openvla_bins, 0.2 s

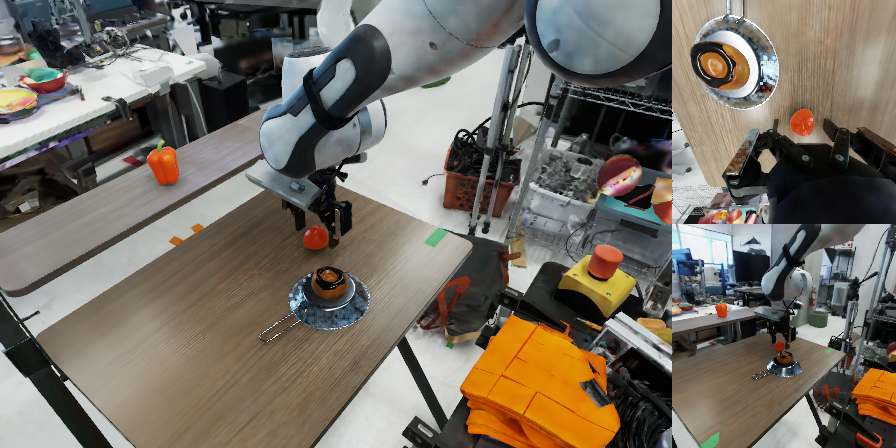R -36 23 874, 1 78 62, -77 -39 50, 80. Camera 586, 0 -78 -62

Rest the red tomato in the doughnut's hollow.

128 128 128 128 128 128 229
